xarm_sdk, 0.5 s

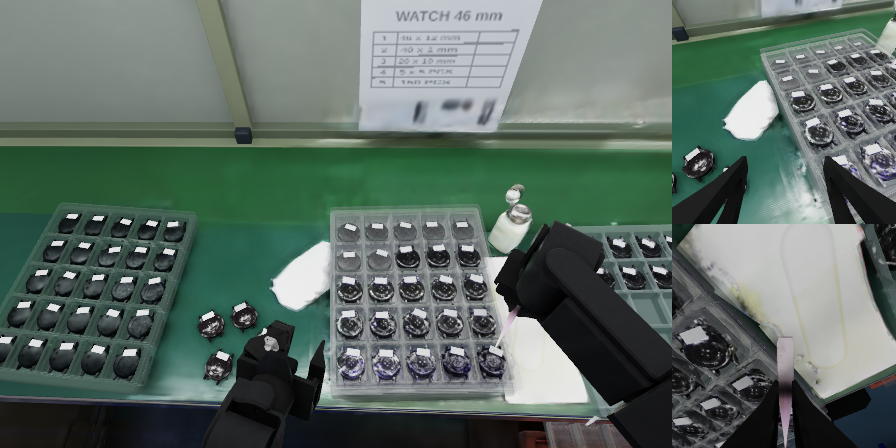R 538 -232 48, -4 2 -100, -57 -82 1, 10. L 465 99 90, 83 -26 -49, -31 -95 -1, 59. Camera 287 28 670, 55 4 -84, 3 -100 -3
right.set_servo_cartesian([537.9, -232.3, 47.8, 179.6, 2.2, -34.9])
right.set_gripper_position(81)
left.set_servo_cartesian([465.4, 99.2, 90.2, -178.7, -60.3, -18.9])
left.set_gripper_position(502)

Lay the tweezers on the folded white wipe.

right.set_servo_cartesian([553.2, -150.3, 65.9, 180.0, 0.3, -33.5])
right.set_gripper_position(0)
left.set_servo_cartesian([479.7, 34.7, 96.1, -179.3, -57.7, -26.8])
left.set_gripper_position(368)
